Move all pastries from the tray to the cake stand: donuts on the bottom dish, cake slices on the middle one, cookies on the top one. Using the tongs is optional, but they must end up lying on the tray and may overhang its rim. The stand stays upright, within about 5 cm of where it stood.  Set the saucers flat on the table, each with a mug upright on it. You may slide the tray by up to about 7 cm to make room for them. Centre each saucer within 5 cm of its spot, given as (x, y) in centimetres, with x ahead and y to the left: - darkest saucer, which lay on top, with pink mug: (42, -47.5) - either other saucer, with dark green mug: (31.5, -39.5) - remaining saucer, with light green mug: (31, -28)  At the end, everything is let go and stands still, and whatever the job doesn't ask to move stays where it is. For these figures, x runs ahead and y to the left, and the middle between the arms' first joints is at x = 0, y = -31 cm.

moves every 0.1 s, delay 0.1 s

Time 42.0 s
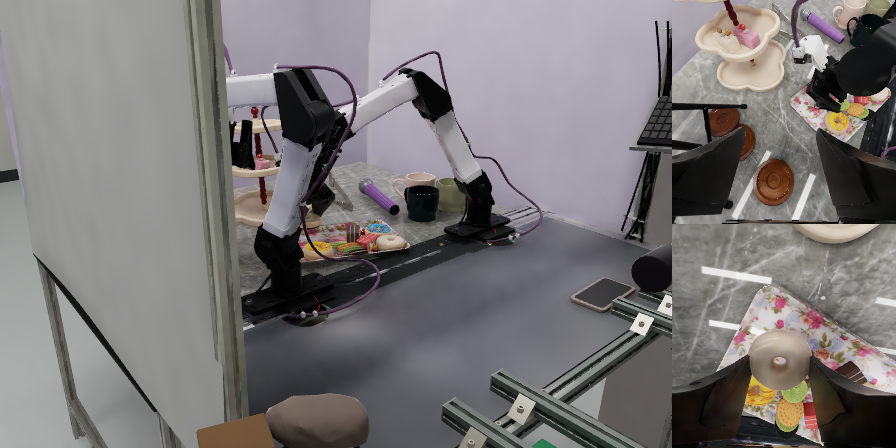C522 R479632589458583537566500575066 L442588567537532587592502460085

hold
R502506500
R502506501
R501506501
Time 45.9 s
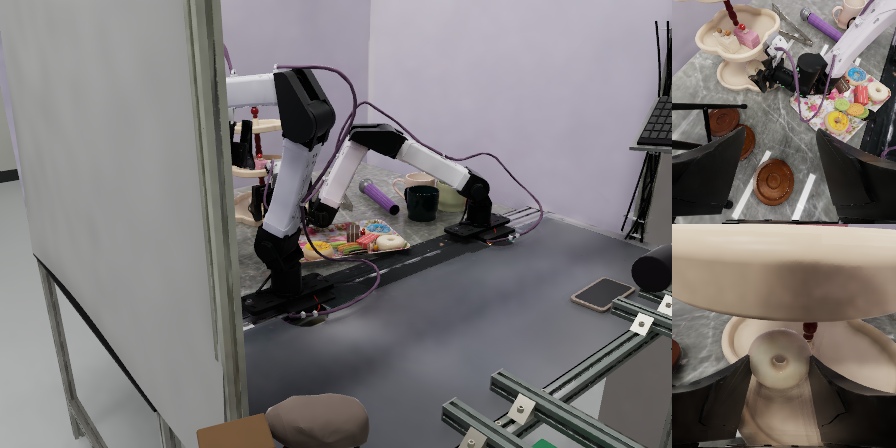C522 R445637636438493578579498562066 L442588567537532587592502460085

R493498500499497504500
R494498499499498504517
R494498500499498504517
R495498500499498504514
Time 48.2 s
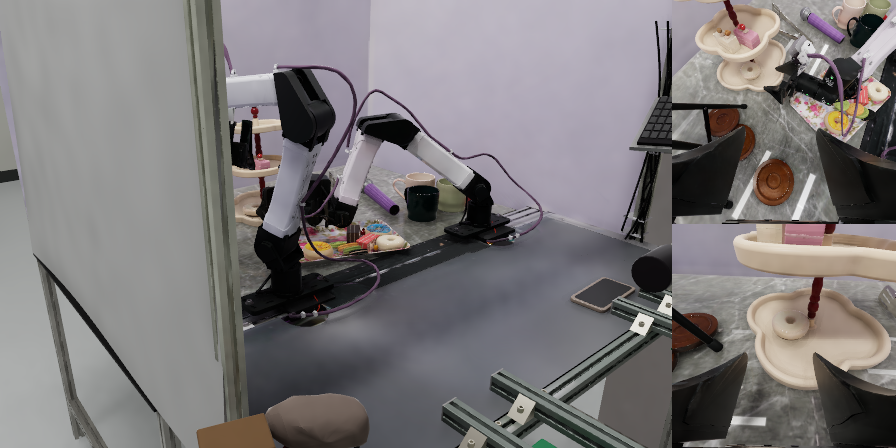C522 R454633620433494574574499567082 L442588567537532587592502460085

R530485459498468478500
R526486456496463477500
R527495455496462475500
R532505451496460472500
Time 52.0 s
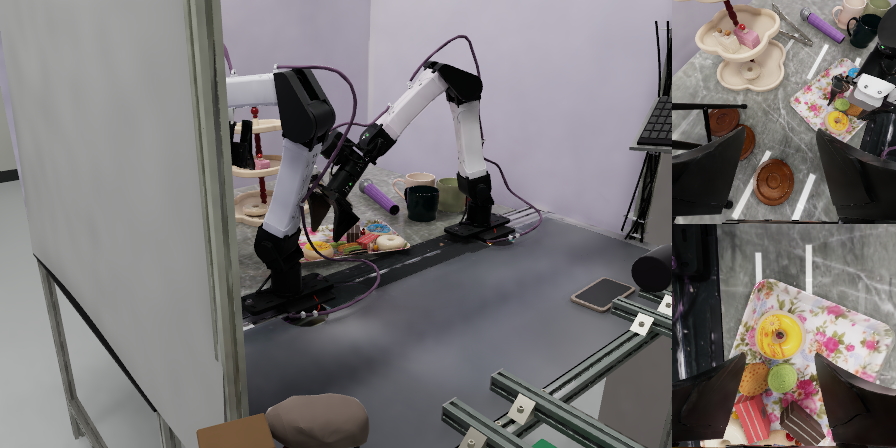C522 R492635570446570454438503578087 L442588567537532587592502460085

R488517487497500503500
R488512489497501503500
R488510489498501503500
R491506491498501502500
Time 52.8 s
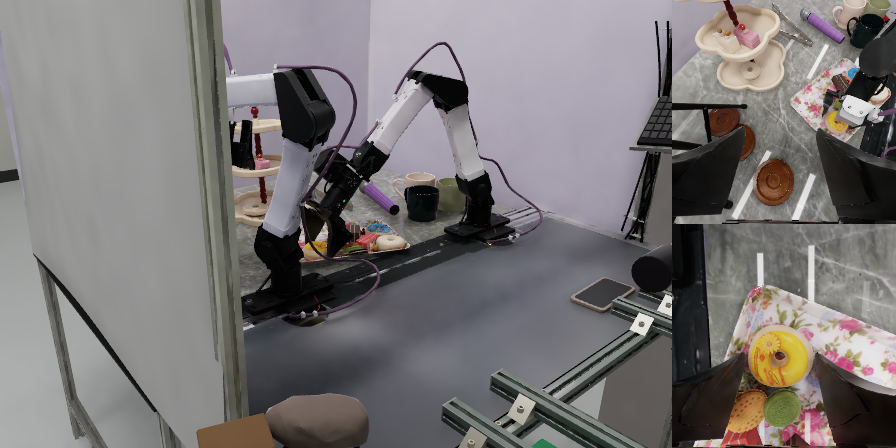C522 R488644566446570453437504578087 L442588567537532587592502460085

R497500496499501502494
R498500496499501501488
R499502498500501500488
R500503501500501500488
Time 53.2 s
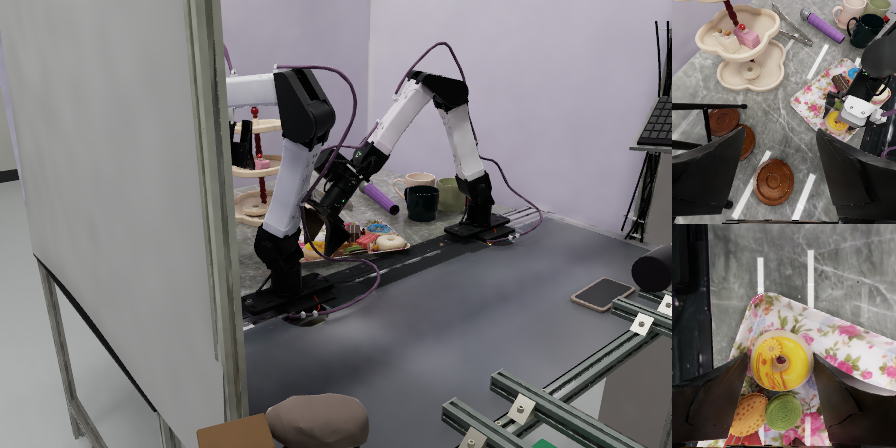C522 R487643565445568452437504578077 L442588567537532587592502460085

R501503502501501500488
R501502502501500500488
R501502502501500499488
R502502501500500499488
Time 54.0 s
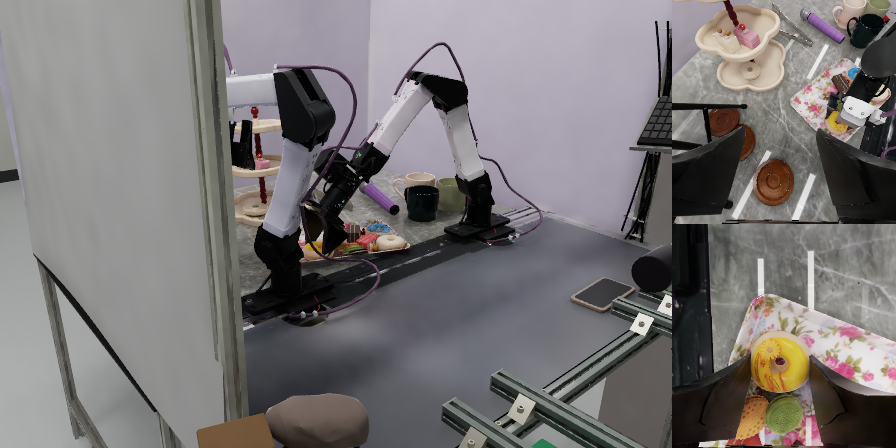C522 R487644565445568452438504578066 L442588567537532587592502460085

R503471502
R502458501500500500500
R500453501
R498453500499500503500
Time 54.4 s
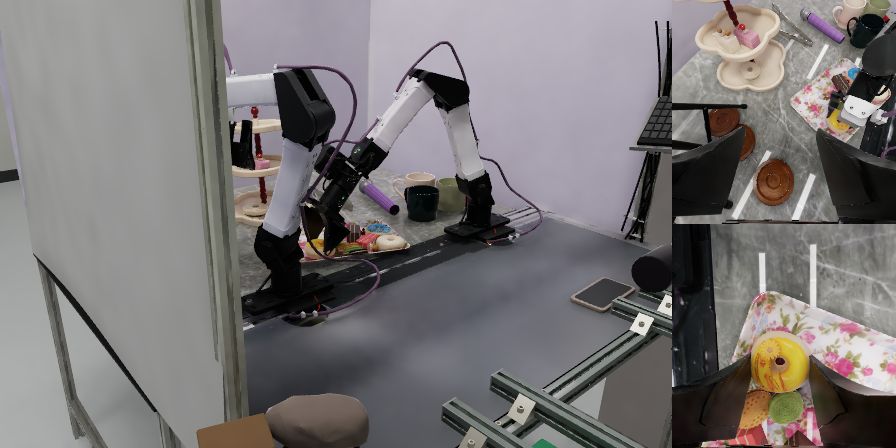C522 R488641565447570452438506578066 L442588567537532587592502460085

R499466500
R501478501
R503486502
R502486501
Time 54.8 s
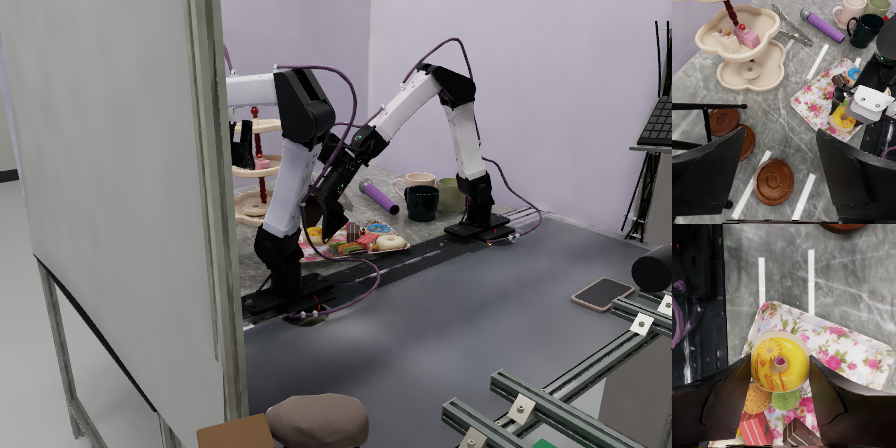C522 R487634565446569452438505578066 L442588567537532587592502460085

R500484501
R499484501
R499484501
R497485500500500503500
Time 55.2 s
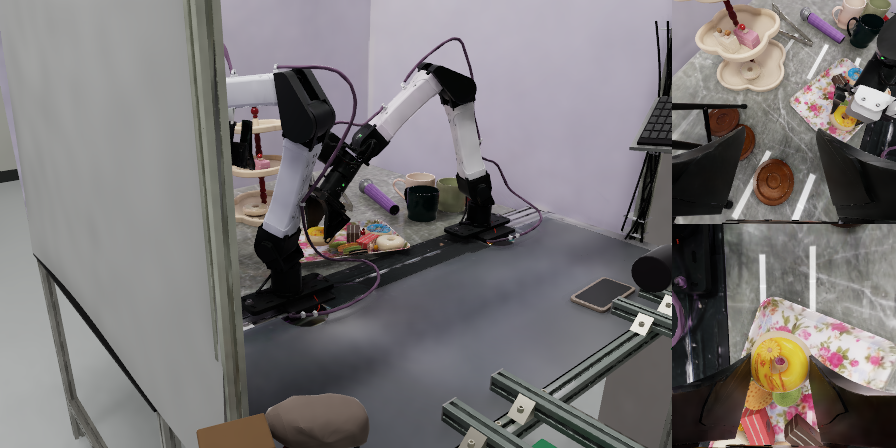C522 R488633565447570452438506578066 L442588567537532587592502460085

R497491500
R498498500
R501503501
R502505501
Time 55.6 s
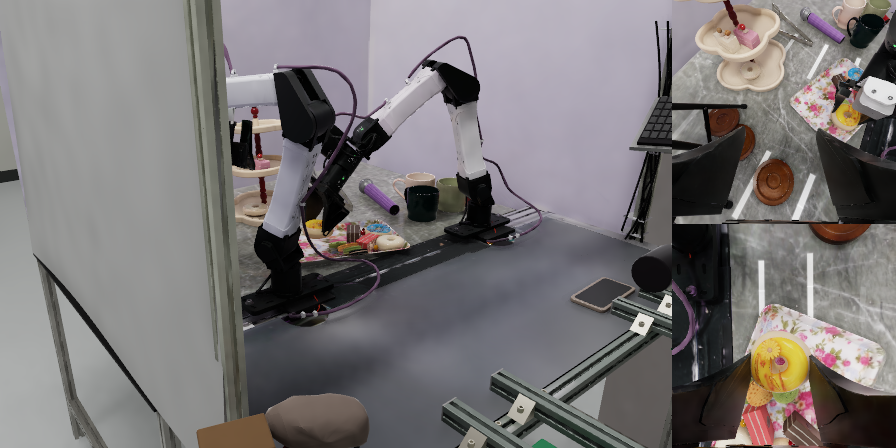C522 R487629565445568452438504578066 L442588567537532587592502460085

R501504501
R501504501
R501504501
R501504501
R501504500
R501504500
R501504500
R500503516499499501500
R500503531497498503500
R499502555496497505500
R497498572494497509500
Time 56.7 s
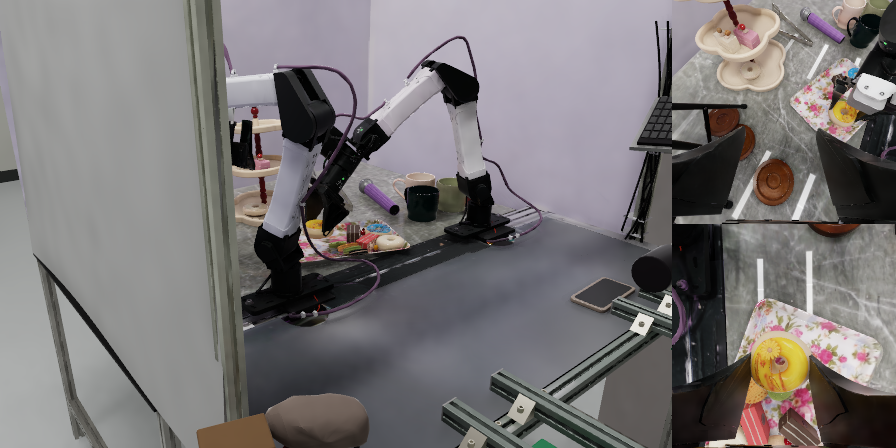C522 R487630567445568452438504578066 L442588567537532587592502460085

R494489577493495513500
R493484575492493516500
R493484572493491516500
R494487571493491515500
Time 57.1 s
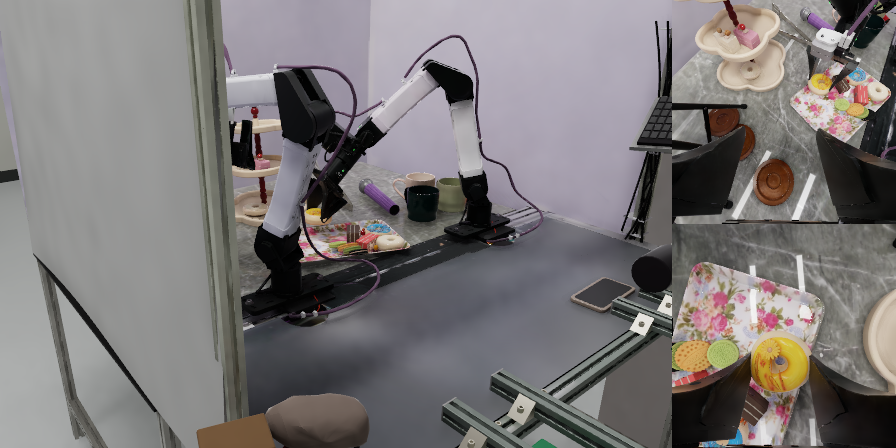C522 R485632599438563453443505582066 L442588567537532587592502460085

R496492570493491513500
R495496570492491511500
R497500570491491509500
R500501569489492508500
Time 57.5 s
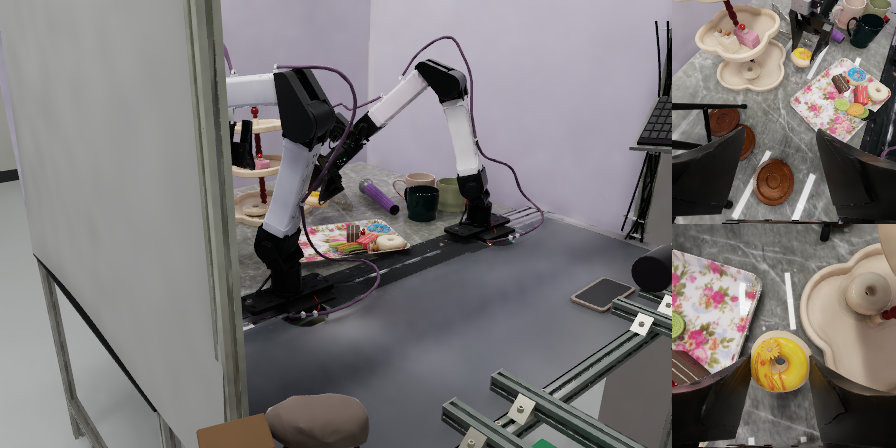C522 R483630623431554452444500583066 L442588567537532587592502460085

R498498568488493509500
R497495566486493511500
R489491566484494515500
R483487566482494519500
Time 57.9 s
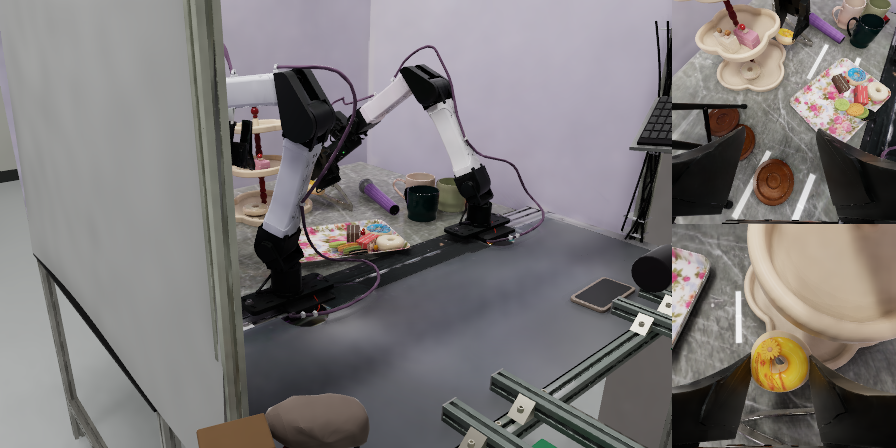C522 R480629655425544451444499583066 L442588567537532587592502460085

R476483561481495523500
R472479556480496526500
R475479536482496523500
R478478524484495521500
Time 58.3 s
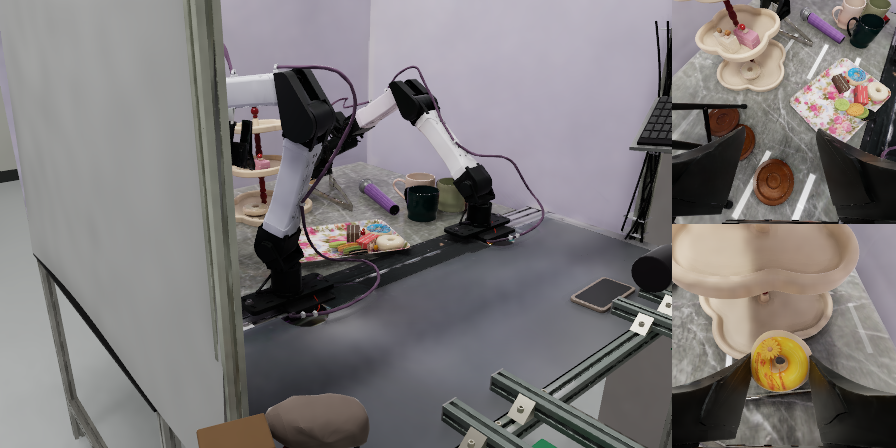C522 R473628679417522449448498585066 L442588567537532587592502460085

R480483507488494516500
R481489499491493512500
R478501488493493507500
R472510479495494503500
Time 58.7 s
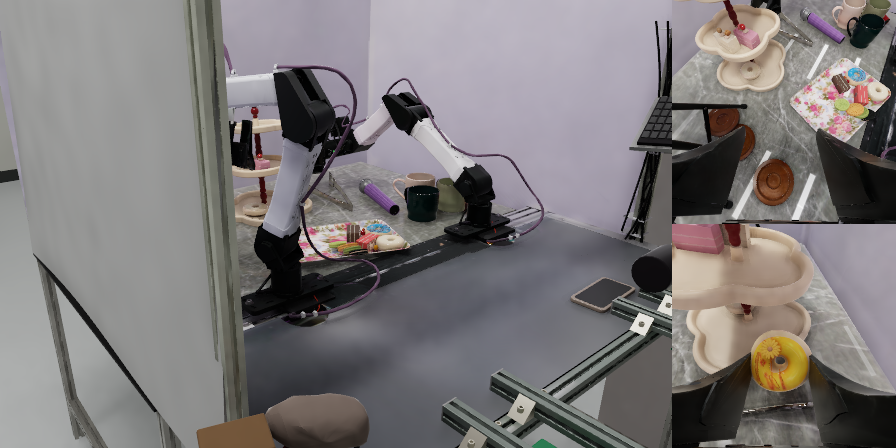C522 R466626685414504448448499586066 L442588567537532587592502460085

R466512470496495502500
R462512467497496501500
R462513471
R464515478
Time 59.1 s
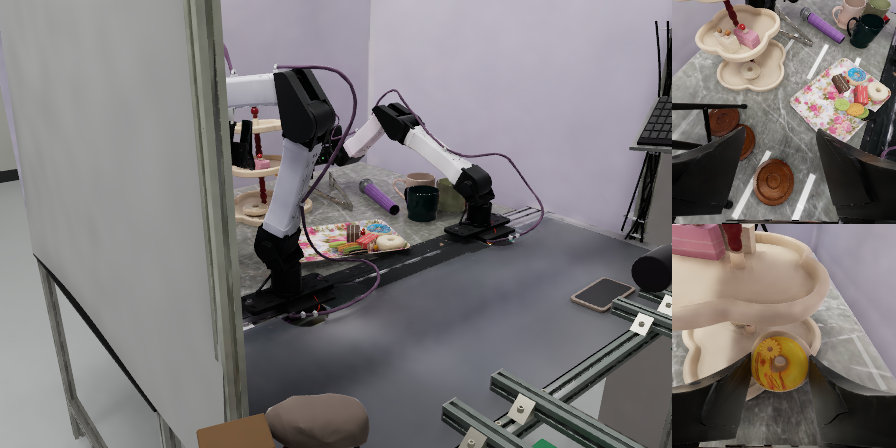C522 R457629677418500443443500582066 L442588567537532587592502460085

R473517486
R480519492498502499500
R487519496498502498500
R491519498
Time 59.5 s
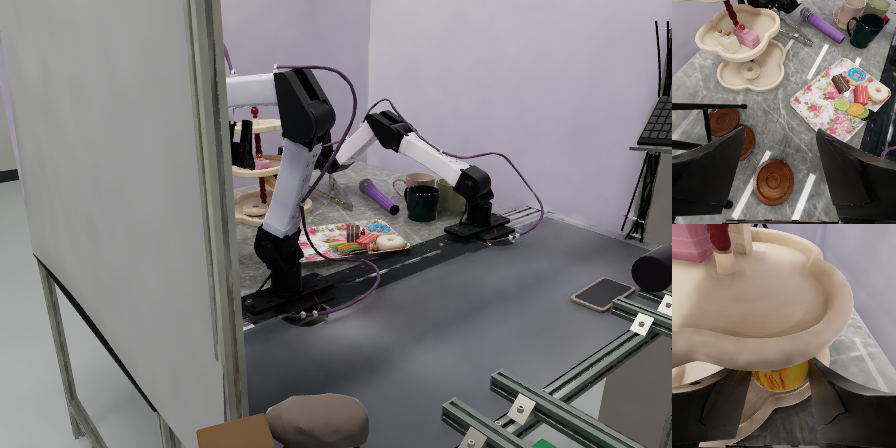C522 R449632671418500442442500582066 L442588567537532587592502460085

R494515498
R496511498
R496508497
R496507497
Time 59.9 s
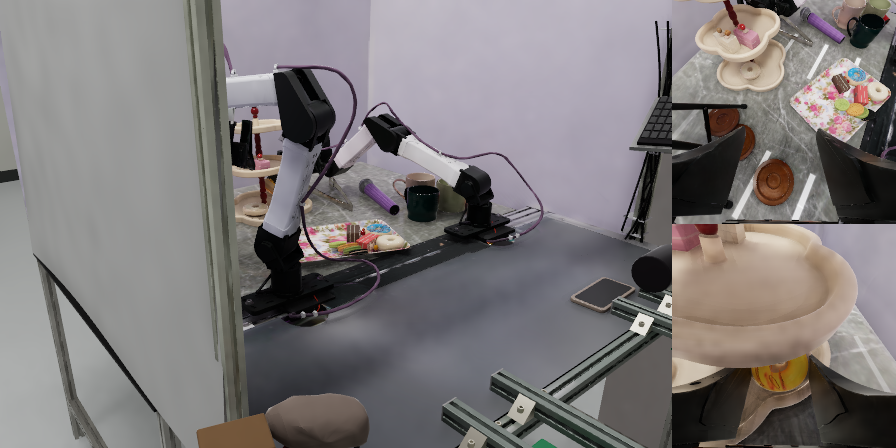C522 R448635672418500443443501582066 L442588567537532587592502460085

R496507497499500500518
R496507497499500500518
R497507497499500499515
R498505498
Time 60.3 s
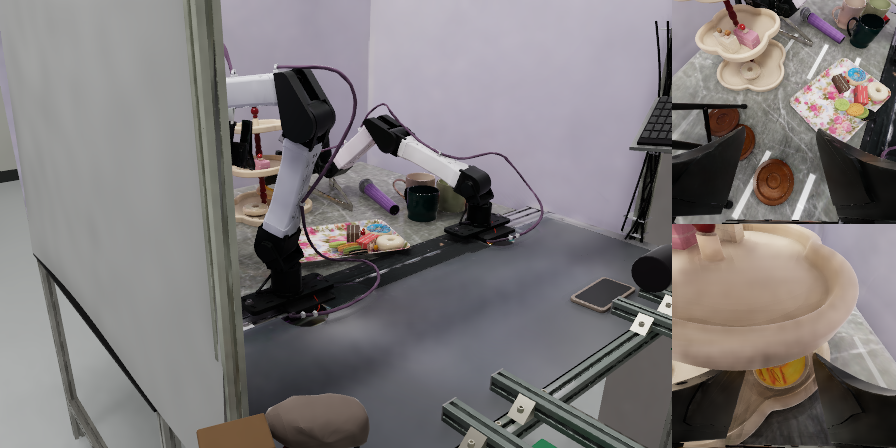C522 R448635672417500444444501583082 L442588567537532587592502460085

hold
hold
hold
R501502500
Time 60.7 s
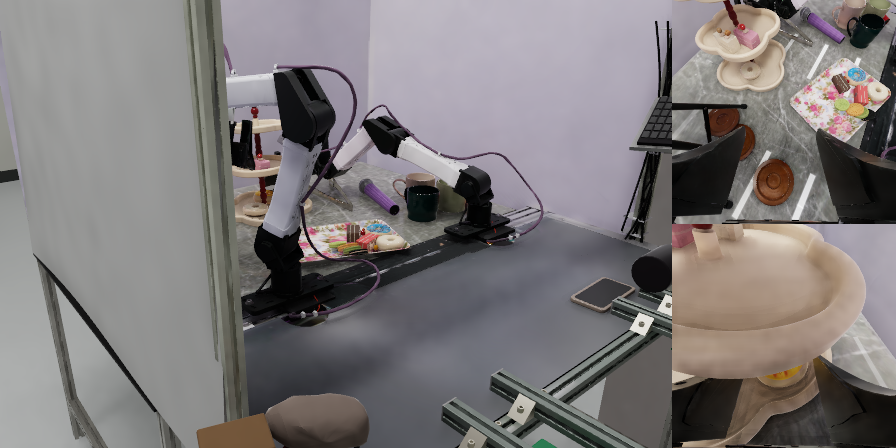C522 R447636671418500443443501582083 L442588567537532587592502460085

R502503500
R501503500
R501502500
hold
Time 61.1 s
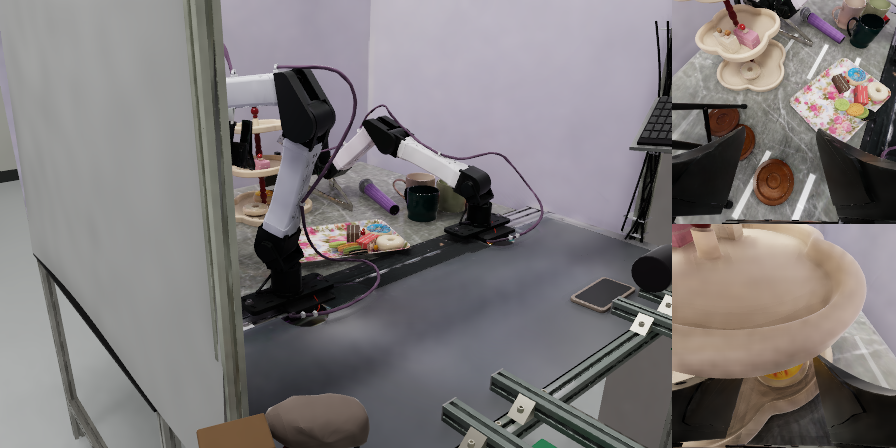C522 R447636671418500443443501582083 L442588567537532587592502460085

hold
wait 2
R506492503
R510484507
R524479515
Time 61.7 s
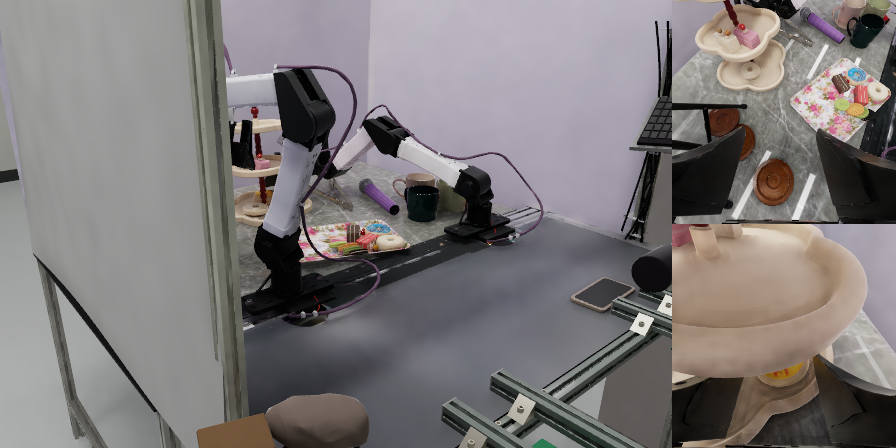C522 R447637671418501443444503582083 L442588567537532587592502460085

R535472522
R544461531503499503500
R548452535505499505500
R550454520507500504500
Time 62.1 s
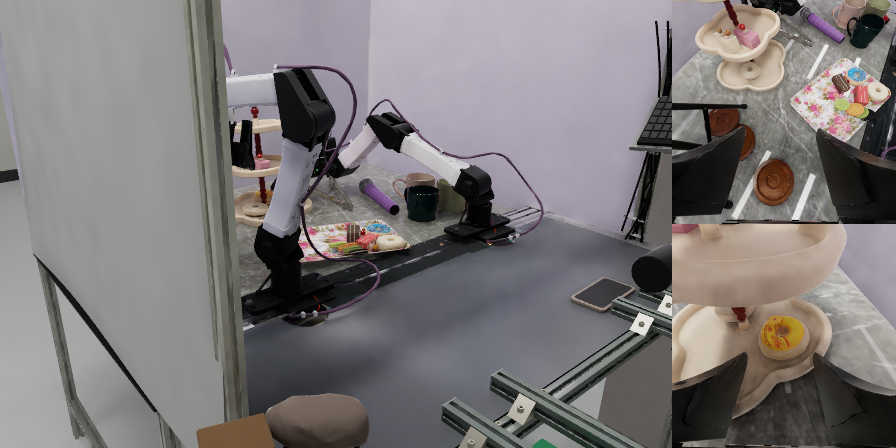C522 R456637677416502446446508584083 L442588567537532587592502460085

R551459501508502502500
R549469468508507496500
R544474445509512492500
R541480432510516489500
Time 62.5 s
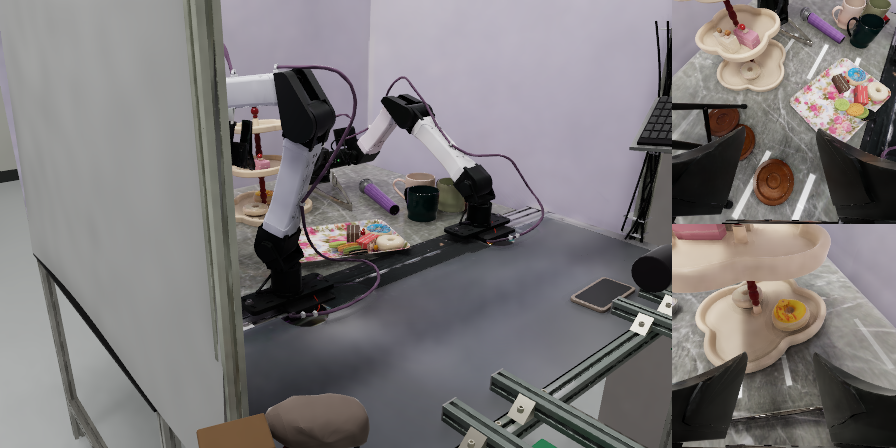C522 R473632678412507453453511588083 L442588567537532587592502460085

R537483430512518489500
R535487432513519489500
R537492436512521489500
R538491441512523489500
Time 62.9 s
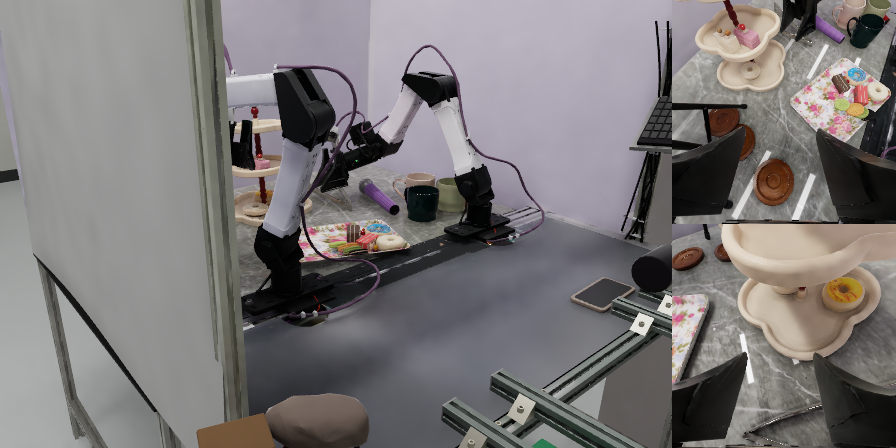C522 R487631652409525466469514594083 L442588567537532587592502460085

R538490443511525490500
R541491444509527489495
R545496443506529486495
R547500442504529485495
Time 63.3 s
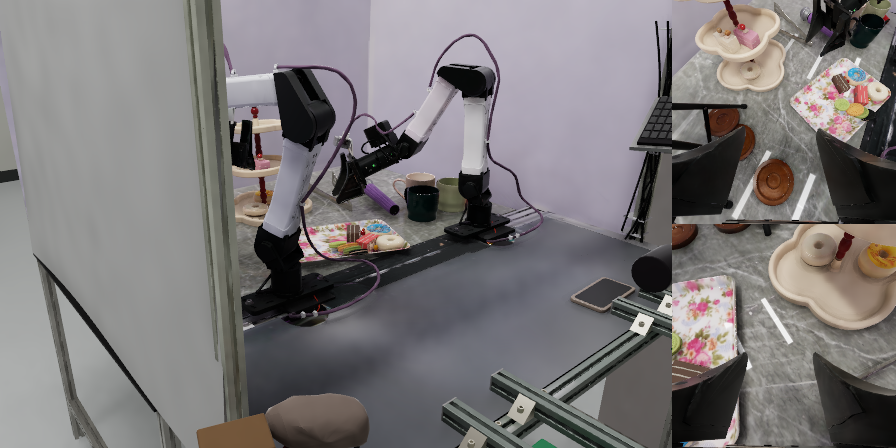C522 R500630628410540485486507599081 L442588567537532587592502460085

R549503443503529485500
R544505448502524487500
R539506454502521489500
R530508469501517491500
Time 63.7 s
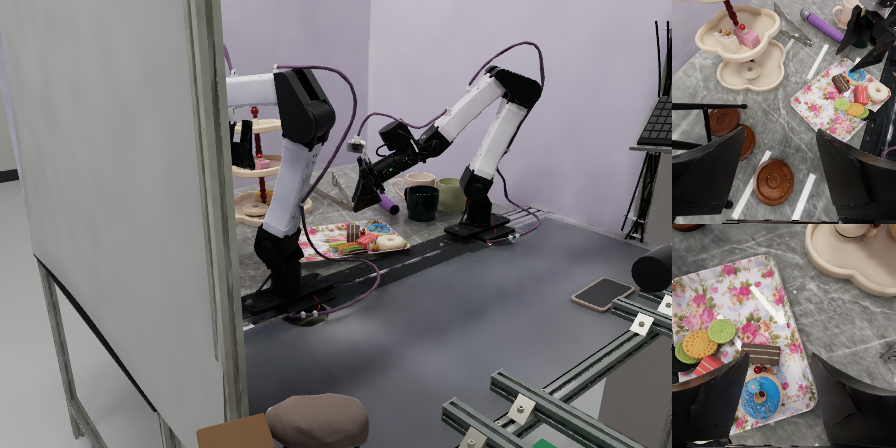C522 R510627605413549497498503600078 L442588567537532587592502460085

R521505478500513494500
R510498494500511498500
R501491502499509502500
R495487503499506505500
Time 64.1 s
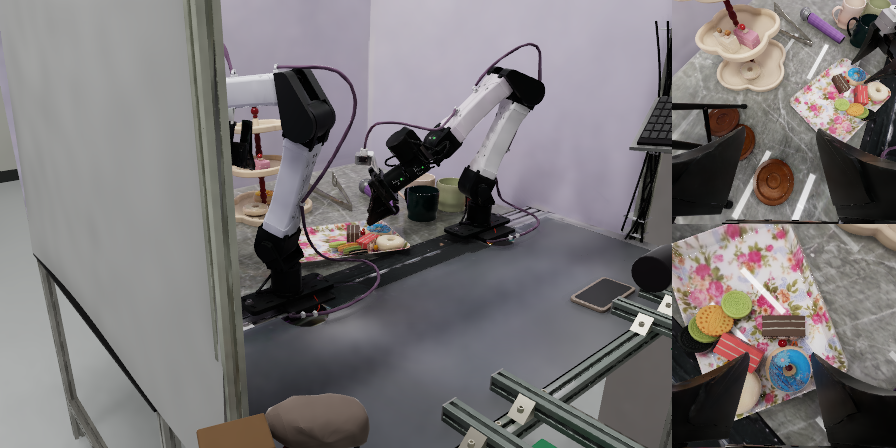C522 R520632595420560506507500600078 L442588567537532587592502460085

R493486501498504506500
R492485500498503506500
R492485499498502506500
R493486499499501505500
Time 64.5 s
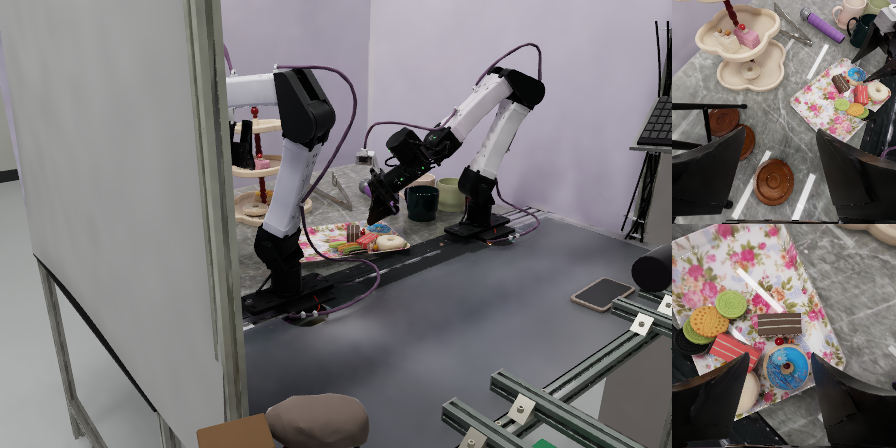C522 R520632596420560509511500599078 L442588567537532587592502460085

R494489499499501504500
R496494499
R498499499
hold
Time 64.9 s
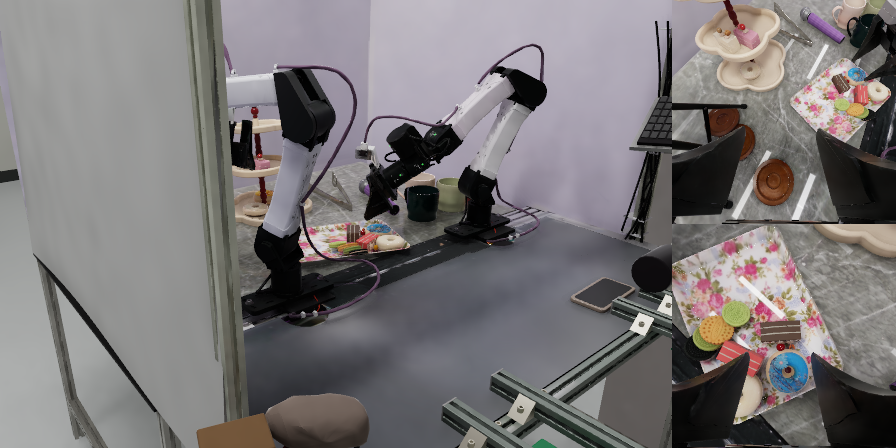C522 R518628596418557510512501599078 L442588567537532587592502460085

hold
R491510499498496498500
R482520498495494495500
R478527499495493493504
R477527500496493494500
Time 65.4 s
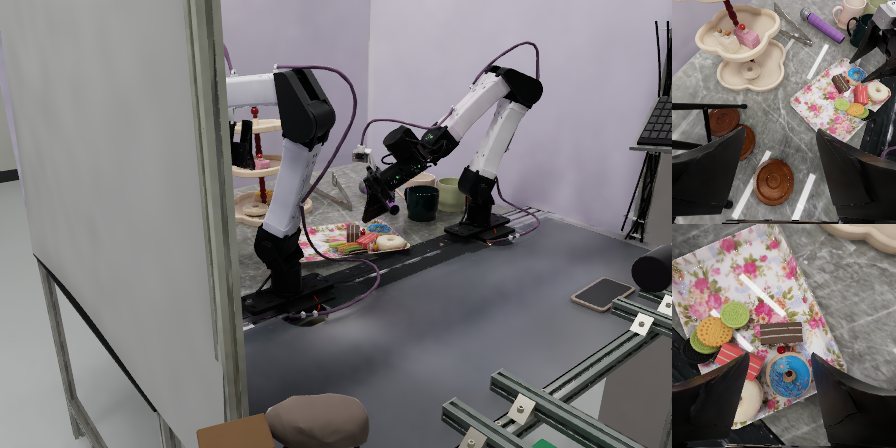C522 R516632596420560509512502599078 L442588567537532587592502460085

R481519496497492498500
R483514495497493501500
R485511495498494502500
R486510496499495502500
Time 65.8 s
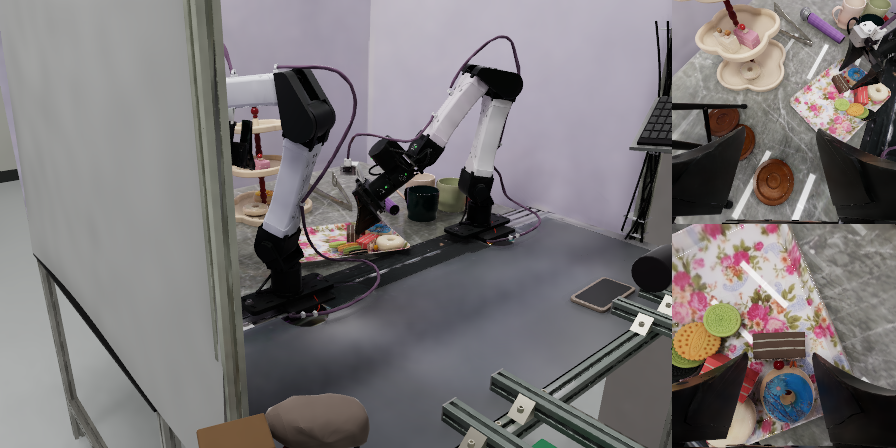C522 R512640596424564505510504599081 L442588567537532587592502460085

R490507497499496502500
R493502498499496502500
R495499498499497502500
R497500499499497501500
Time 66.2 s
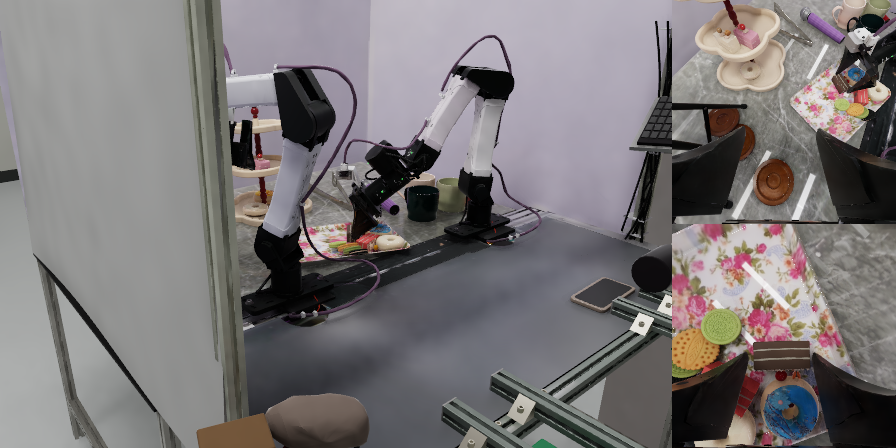C522 R510642596423563504509505599081 L442588567537532587592502460085

R498501499499497500494
R499501499500497500494
R499502500500497499488
R500502499500498499488
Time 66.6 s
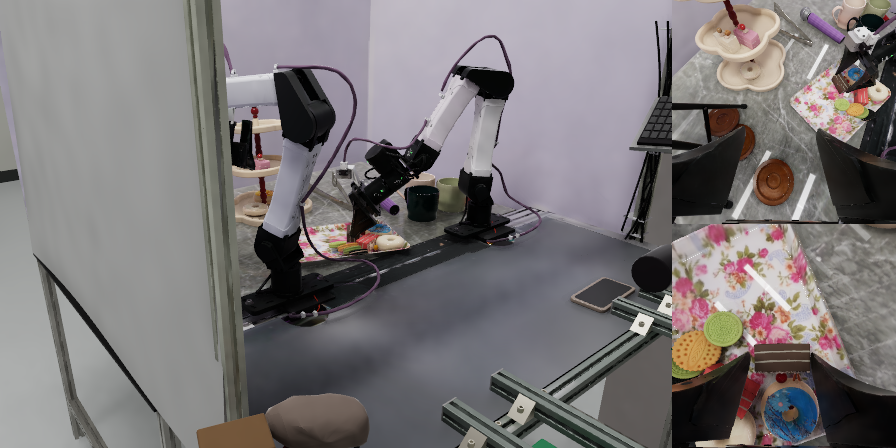C522 R509641596422563503508506600076 L442588567537532587592502460085

R500502500500498499488
R500501499500499500488
R500500500500500500488
R500500500500500500488
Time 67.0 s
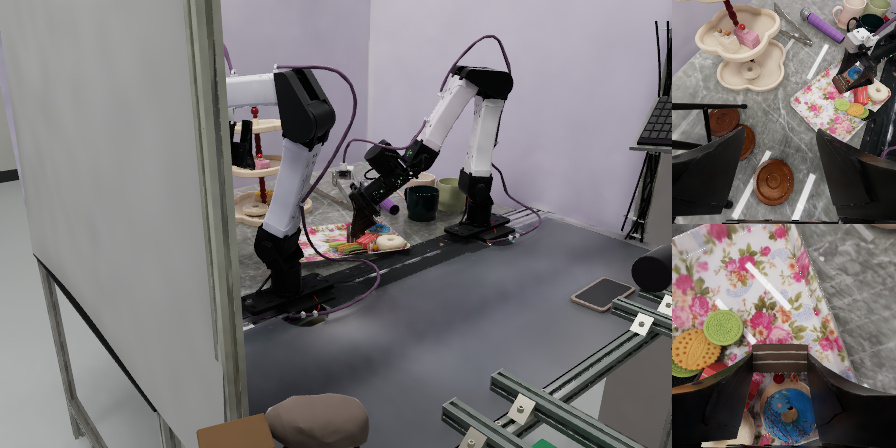C522 R509642596423563501506506600064 L442588567537532587592502460085

R501500500500500500488
R500500500500500500488
R501500500500500500494
R501500500500500500494
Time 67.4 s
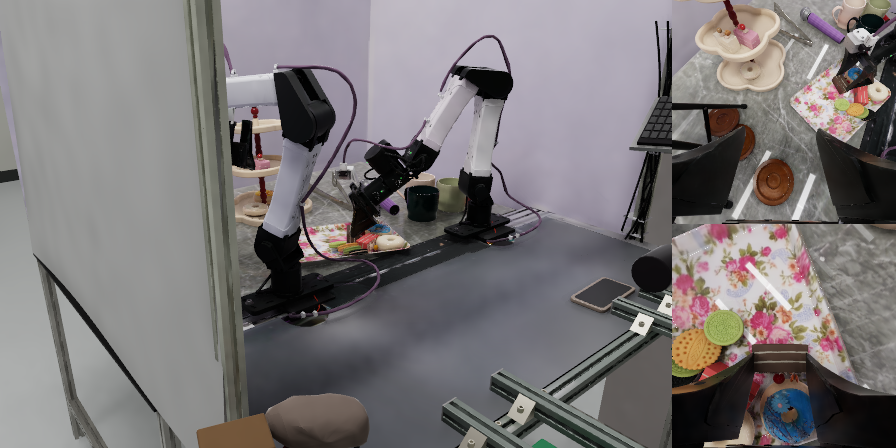C522 R509642595422563501506506600061 L442588567537532587592502460085

R503493501500500498494
R506485501501501497504
R505472501
R504461501500501499500
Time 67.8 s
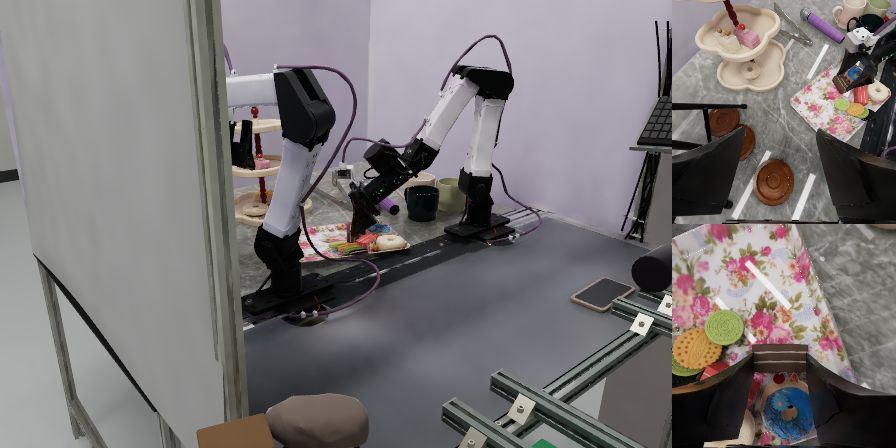C522 R509640595423564501506505600061 L442588567537532587592502460085

R503464502500501500500
R505474502
R509491502501500496500
R510500502501500495500
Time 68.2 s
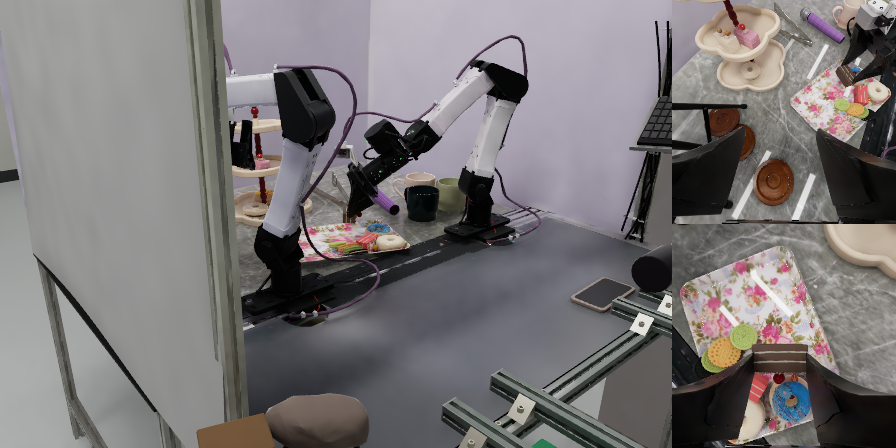C522 R507628595420560501505506600061 L442588567537532587592502460085

R509502502501501496500
R507500502
R506499501
R505498501
